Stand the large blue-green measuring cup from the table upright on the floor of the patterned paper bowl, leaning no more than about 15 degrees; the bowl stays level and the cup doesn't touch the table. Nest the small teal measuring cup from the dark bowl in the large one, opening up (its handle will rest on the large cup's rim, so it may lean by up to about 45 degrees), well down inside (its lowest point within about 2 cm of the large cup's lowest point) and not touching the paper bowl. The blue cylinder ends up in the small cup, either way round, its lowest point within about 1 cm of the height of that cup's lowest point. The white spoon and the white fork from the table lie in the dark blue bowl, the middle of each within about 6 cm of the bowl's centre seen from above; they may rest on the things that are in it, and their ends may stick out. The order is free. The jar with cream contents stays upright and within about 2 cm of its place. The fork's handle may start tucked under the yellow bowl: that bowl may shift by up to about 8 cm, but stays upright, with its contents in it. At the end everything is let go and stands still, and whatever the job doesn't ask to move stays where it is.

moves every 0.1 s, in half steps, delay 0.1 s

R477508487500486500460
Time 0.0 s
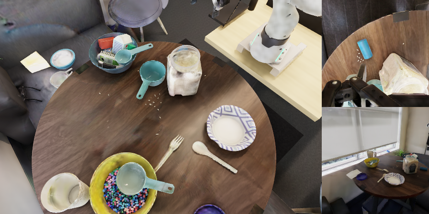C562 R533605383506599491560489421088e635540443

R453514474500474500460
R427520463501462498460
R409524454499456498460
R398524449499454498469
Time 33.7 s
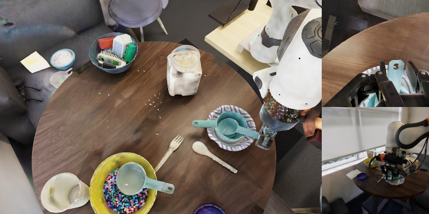C562 R571639295511599491449498414035e618547406

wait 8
R496462501
R493426502
R472420488506502508500
R455426477513506514500
R435462465519508520500
R424500454523512523500
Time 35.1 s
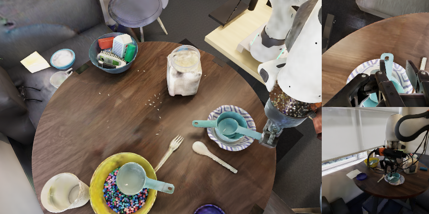C562 R569630293508599490449496414035e618547405

R419530442525512524500
R418544437526512524500
R437534451522510519500
R441530458520510518500
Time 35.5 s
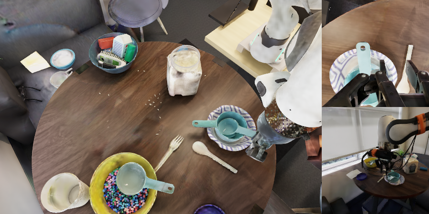C562 R559633287499600498446498416035e614553396

R447524466518510518500
R449520473517510519500
R460512480514508516500
R468514487513508514500
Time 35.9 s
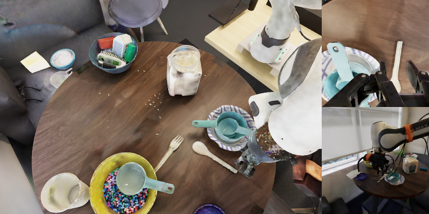C562 R554639282493600504444499417035e611559387

R475514493511508511500
R478514498510506509500
R479512500510506509500
R479510500510506509500
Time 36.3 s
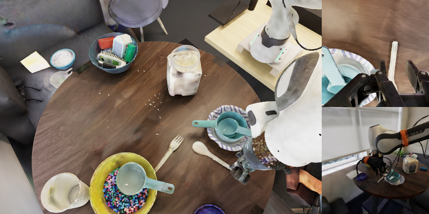C562 R552642280491599506443500418035e610562383

R479510500507506510500
R481510501507506510500
R482508499507506510500
R484504498506504510500
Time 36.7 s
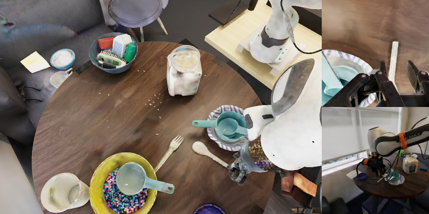C562 R551645280490599508442501418035e610563382

R484498498506504510500
R484496498506504510500
R484494498504504509500
R484492498504504509500
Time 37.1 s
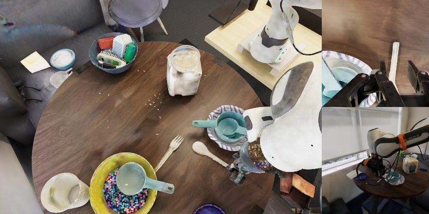C562 R551646280490599509442501418035e610564382

R484492498504504509500
R487494496504504507500
R492498498
hold
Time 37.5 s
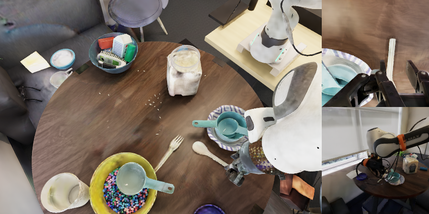C562 R549645280486599509441499419035e610564381

hold
R501498504
R501498504
R501498502
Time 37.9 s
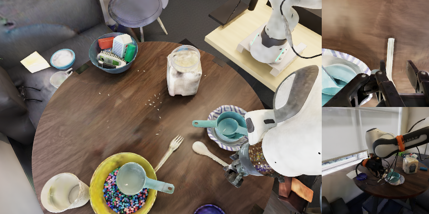C562 R548646280486598511441500420035e610565380

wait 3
R501518502
R501534504
R500544506
R500544506
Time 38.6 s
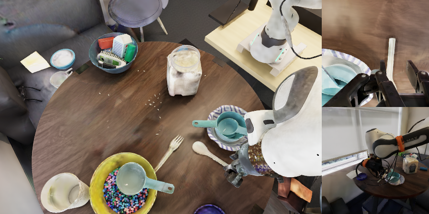C562 R548647280486598512441501420035e610566380

R499540504
R499534502
R499524502
R499522502
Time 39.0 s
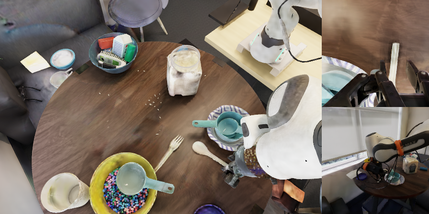C562 R549652281486598513441502420035e610567379

R498522501
R498520501
R498522501
R498524501
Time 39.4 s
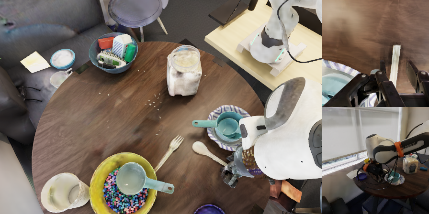C562 R548654281486598513441502420035e610567379

R500520500
R500516500
R500512500
R500512500
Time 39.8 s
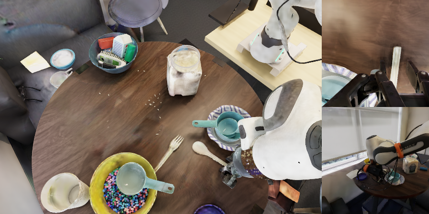C562 R548655281486598513441502420035e610567378

R500512500
R501512504496500499466
R502512507496500499466
R504512509499500498470
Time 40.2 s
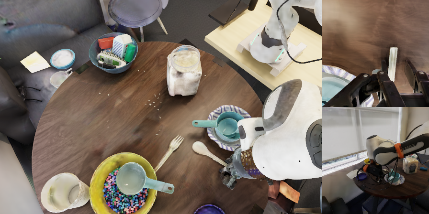C562 R548655280485598511441500419026e610567379

R500500500500500500480
R500500500500500500490
R500500500500500500490
R500500500500500500490
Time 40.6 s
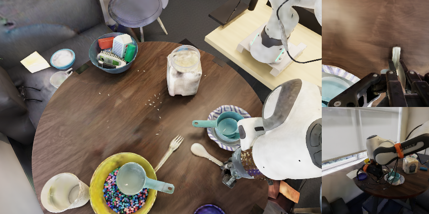C562 R548655280485598511441500419011e610567379

R501504502500500500523
R503506505500500500523
R504510507501500498523
R506512510501500498512
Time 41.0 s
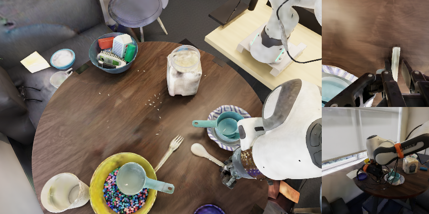C562 R547655280485598511441500419026e610567379

R506512510
R506510510
R506510510
R506510510
R506510510499500498467
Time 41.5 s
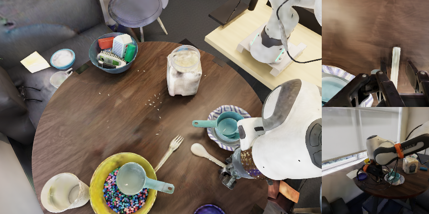C562 R547656280485598511441500419034e610567379

R506510510501500498467
R506508510501500498471
R506508508499500498481
R505508505499500498490
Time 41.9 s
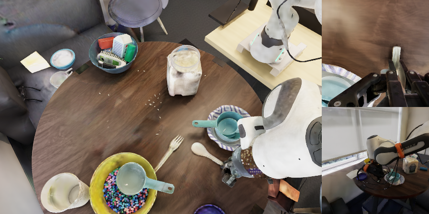C562 R548655280485598511441500419011e610566379

R505508505501500498490
R505508505501500498490
R505508505
R505508505
R505508505
R505508505
R505508505
R505508505
R505508505
R505508505
R505508505
R505508505
R505508505
R505508505
R505508505
R505508505
R505508505
R505508505
R505508505
R502468507
R500428508
R482396520501498498490
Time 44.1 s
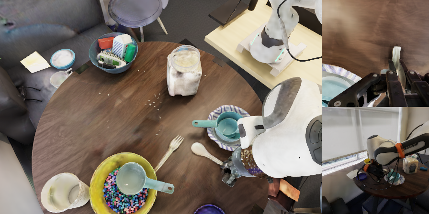C562 R548655280485598510441499419010e610566380

R465368528
R446376537501492498490
R434398542501490498490
R427432544501488498490
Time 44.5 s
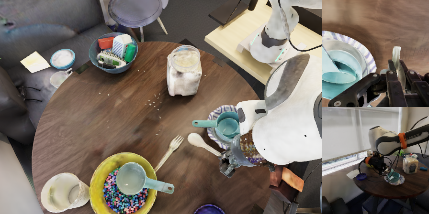C562 R542642285485598510441499419010e609563383

R425456545501488498490
R425470545501488498490
R425474545501486498490
R425472543501486498490
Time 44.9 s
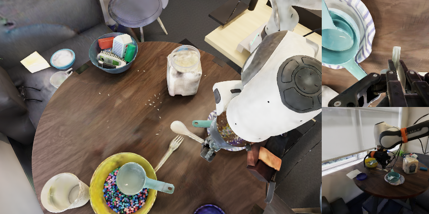C562 R530637293485598510444500417010e606562386

R426472542499486498490
R426470542496486499490
R425470539496486499490
R426470542496486499490
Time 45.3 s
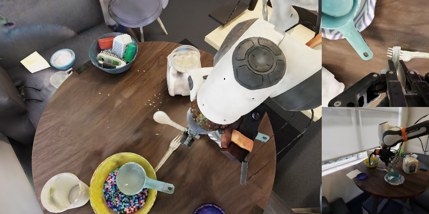C562 R518637301485598511447501415010e603562389

R428470542496486499490
R429470545494486498490
R431470545494486498490
R435470548494486498490
